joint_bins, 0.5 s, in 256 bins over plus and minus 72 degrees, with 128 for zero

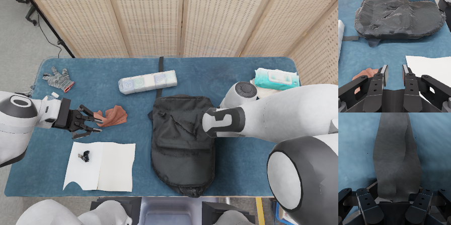R joints 8 19 -2 -145 2 164 52, 450 -209 9, -1 0 -100, -100 6 1, 44. L joints -31 -9 65 -150 -36 117 97, 348 317 162, 5 -70 -71, -100 -7 0, 26. Camera 157 8 853, 36 4 -93, 7 -100 -1

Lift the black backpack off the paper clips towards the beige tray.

127 128 128 128 128 128 127 103 128 128 128 128 128 128 128 78
